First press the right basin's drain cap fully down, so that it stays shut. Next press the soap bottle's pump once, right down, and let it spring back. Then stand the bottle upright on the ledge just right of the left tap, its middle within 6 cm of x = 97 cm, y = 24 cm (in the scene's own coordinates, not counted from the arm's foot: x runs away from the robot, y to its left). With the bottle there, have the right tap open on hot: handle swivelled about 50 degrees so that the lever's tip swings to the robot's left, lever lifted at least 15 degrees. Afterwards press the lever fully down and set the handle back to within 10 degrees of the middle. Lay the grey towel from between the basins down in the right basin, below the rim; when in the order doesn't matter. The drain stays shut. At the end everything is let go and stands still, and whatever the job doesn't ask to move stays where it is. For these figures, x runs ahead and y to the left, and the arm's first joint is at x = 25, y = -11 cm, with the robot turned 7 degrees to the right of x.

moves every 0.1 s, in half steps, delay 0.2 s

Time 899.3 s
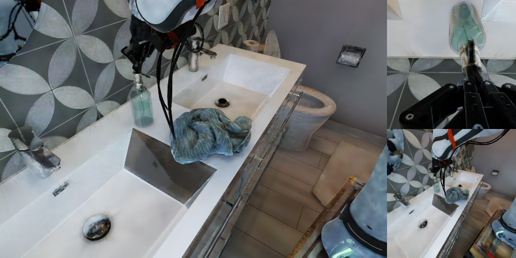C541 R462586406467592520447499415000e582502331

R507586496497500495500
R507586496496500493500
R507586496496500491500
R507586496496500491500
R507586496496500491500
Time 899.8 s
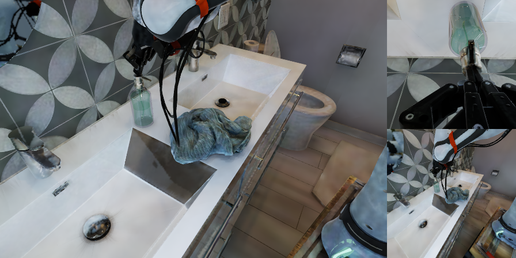C541 R462587406465591521447499415000e583502330

R502562499496500491500
R499538503496500491500
R496516504496500491500
R490496507496502491500
R488482508496502491500
R487478509496500491500
R485472510496500493500
R481458512
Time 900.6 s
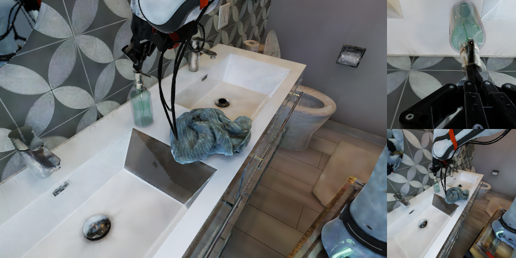C541 R463583406467592521447500415000e583502330

R479462512499500498540
R481470512499500498540
R496490502499500498540
R512502492499500498540
R510526493499500498540
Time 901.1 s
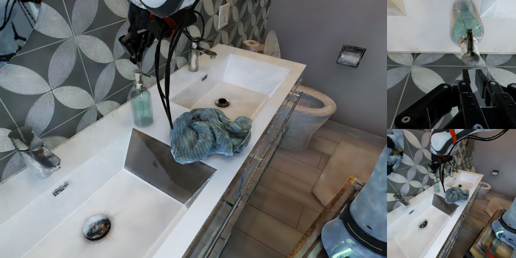C541 R462577407468592520447500415020e583502330

R506544495499500498539
R499558498500500500531
R490564503501500502522
R486548507502500504514
R482548509502500504506
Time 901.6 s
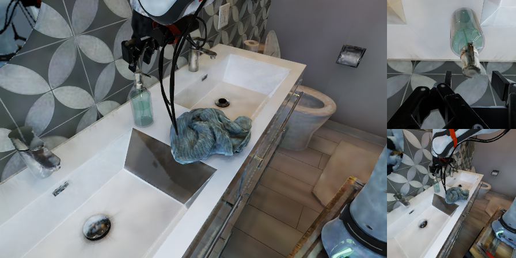C541 R465584405470593519447500415062e583502330

R478544511
R478542511
R478532511
R479528512
R479526512
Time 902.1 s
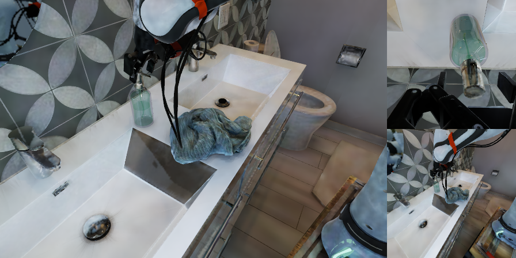C541 R465591405470594519447500415068e582502331

R481526512
R481526512
R481526512
R481526512
R481522512
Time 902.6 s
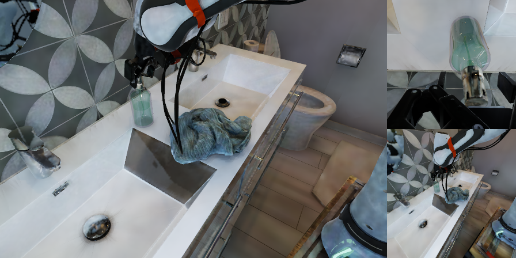C541 R465595405470594519447500415068e580503332

R481516512
R481510512
R481506512
R481506512
R485506510
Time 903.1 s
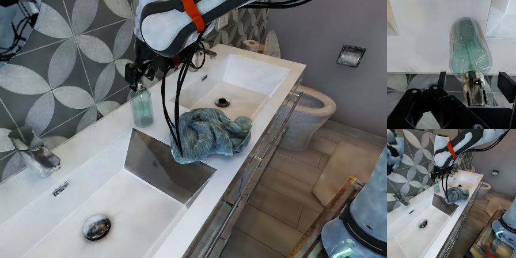C541 R464597405470593519447500415068e579503332

R488506508
R492502506
R494498505
R495494503
R496494502
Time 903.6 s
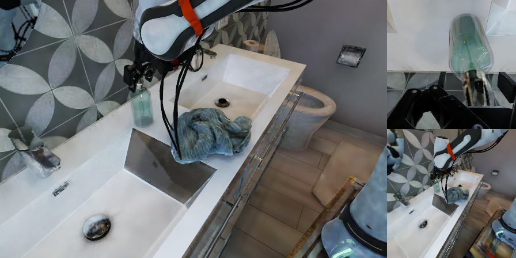C541 R463598406469593520447500415068e578504333

hold
hold
hold
hold
hold
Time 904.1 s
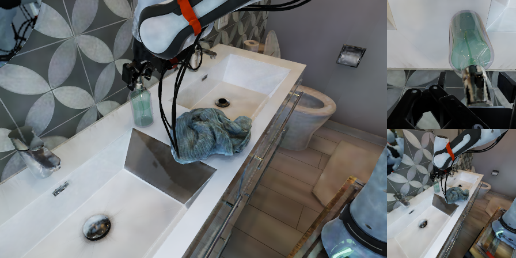C541 R462598407468593520447500415068e578504333

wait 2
R502500499499500498460
R502500499499500498460
R502500499499500498460
R502500499500500500460
R502500499500500500460
R502500499500500500463
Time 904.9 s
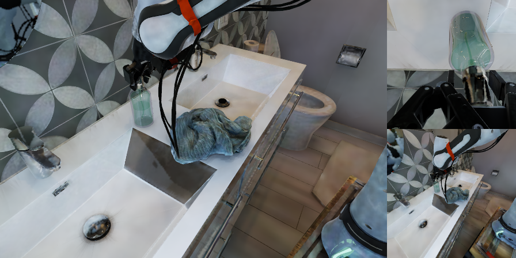C541 R462598407468593520447500415038e578504333

R502502499500500500469
R502502499500500500469
R502502499500500500469
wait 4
R496468496
R490434489
R468424471500498500490
R443416457501494502490
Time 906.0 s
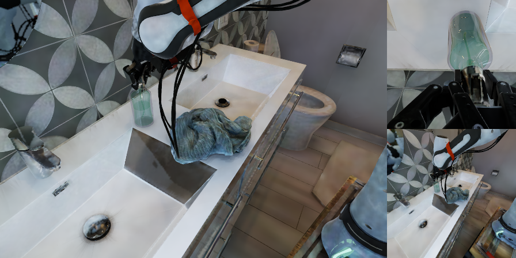C541 R462597406469593519447500415031e578504333

R435420450503494505490
R425436443503492505490
R421454443504492504490
R418466447504492503490
R412472448504492503490
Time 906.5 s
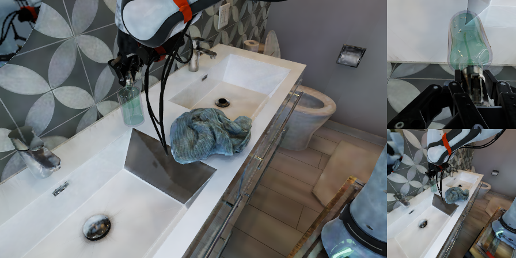C541 R453590396469594517450499413031e576505332

R407474448504492503490
R408472449504492504490
R408470449503490505490
R407470448503490505490
R408468449503492505490
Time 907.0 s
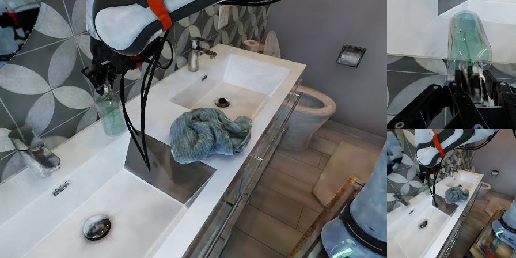C541 R440590385468594515455500411031e569508332

R409478451504492504490
R414486453504492504490
R422490460504492503490
R438498473502496504490
R450500485
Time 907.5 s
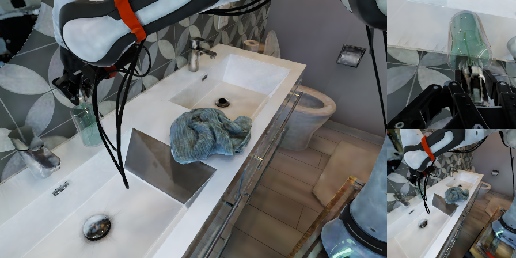C541 R427592374468594514460500408031e562513332

R462500492
R470490497504500504490
R474486497505500506490
R477486498504498507490
R479488497504498507490
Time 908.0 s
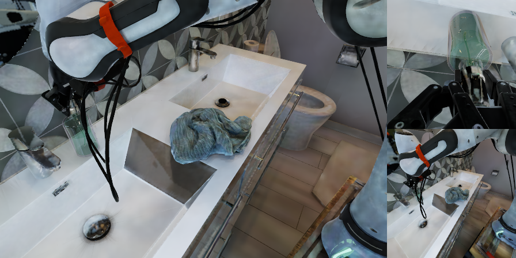C541 R423597372469594513460500408031e557516332

R479494499504498507490
R479500499504498507490
R479500499504498507490
R481504498504498507490
R481508498504498507490
R481508498503498505490
R483508497503498505490
R483508497503498505490
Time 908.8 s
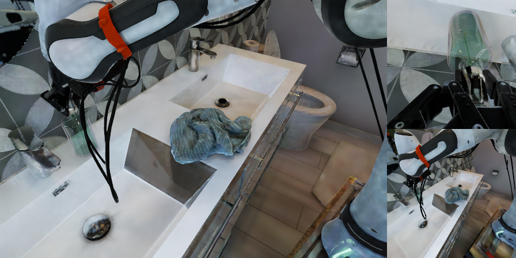C541 R423597372468594514460500408031e557517332

R483508497503498505490
R483508497503498505490
R483508497503498505490
R485508496
R492508497
R496508497
R500506500
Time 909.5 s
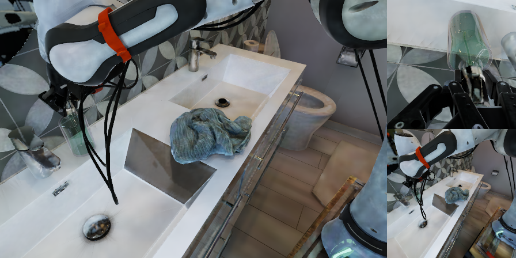C541 R421597372466593514461500408031e556517332

R503506501
R503506501
R503506501
R503506501
R503506501
R503506501
R503506501
R503506501
R503506501499502498531
R503506501499502498530
R503506501499500498531
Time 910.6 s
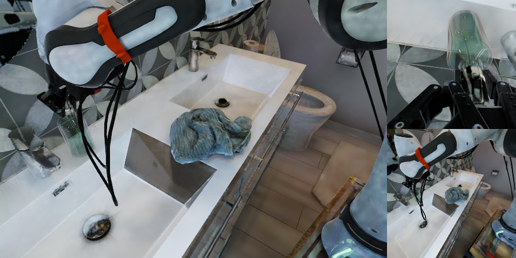C541 R420597372465593515461500408031e556518332

R503498501500500500523
R501484502501500502515
R501474502502500504507
R502476499
R504480498
